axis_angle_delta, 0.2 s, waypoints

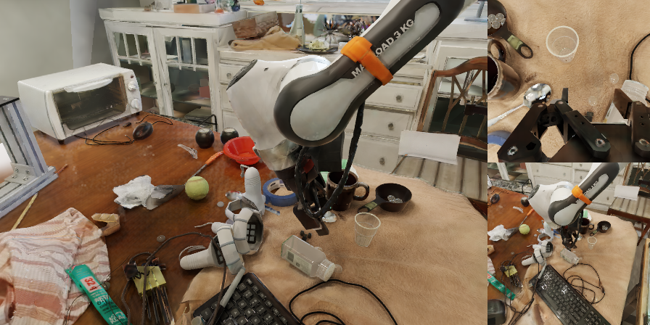R 493 18 89, -45 -22 -87, -24 96 -11, 64. Camera 371 526 523, 46 -73 -51, -85 -52 -2

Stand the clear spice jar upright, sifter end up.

position: -1.7 2.1 0.6; rotation: 0.11 -0.89 -0.45 17.0; gripper: 6.4
